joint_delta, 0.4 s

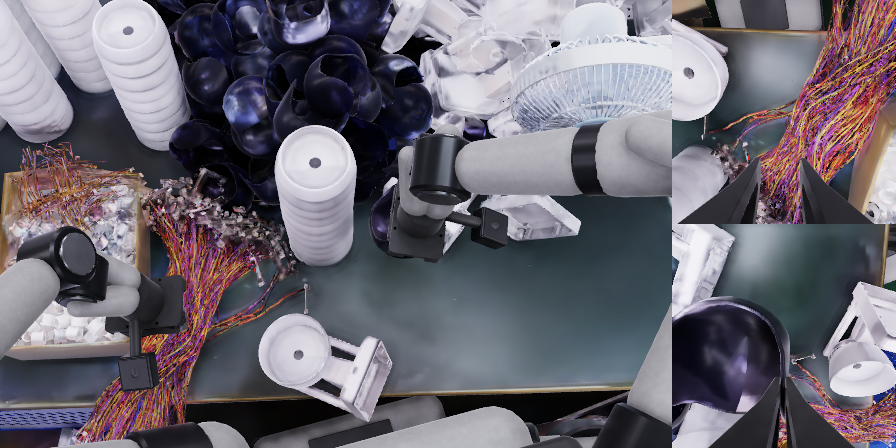R joints -101 38 -108 -110 -101 -48 10, 309 -107 246, 2 5 -100, -92 40 1, 3. L joints 27 129 33 -135 -36 -52 -17, 295 228 189, -12 -20 -97, 19 96 -22, 25. Camera 25 69 1147, 35 -9 -93, -26 -97 0

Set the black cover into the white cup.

R499503499497498497503497 L495500495499502501496501
